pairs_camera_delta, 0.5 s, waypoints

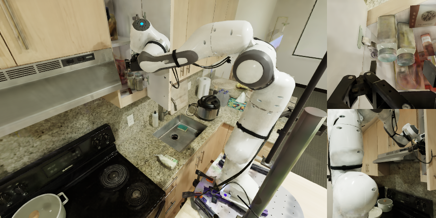R -157 -236 945, -20 29 94, -95 19 -26, 72. Camera 1150, 0 -83 -56

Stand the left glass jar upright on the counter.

position x=-14 y=-6 z=+6 rotation rx=-0.6 ry=+0.3 rz=+0.5 grip=+1
